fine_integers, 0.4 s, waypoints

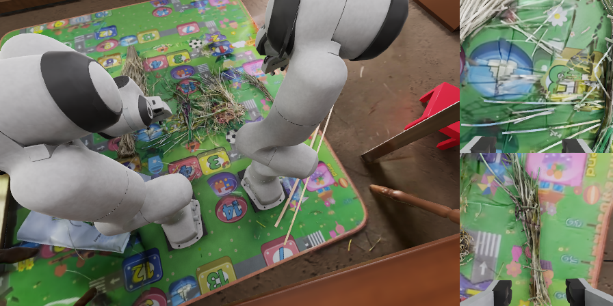R 418 -486 190, 0 1 -100, 13 -99 -1, 46. L 398 169 133, 2 -1 -100, 3 -100 1, 50. Camera -139 6 860, 34 -14 -93, -39 -92 0
41778,-48604,18959,-31243,-2040,-2,4643,39821,16901,13269,31277,492,307,5023

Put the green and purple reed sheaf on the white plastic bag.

41782,-48601,18960,-31241,-2041,0,4633,41504,6234,11399,31311,-1578,20,5629
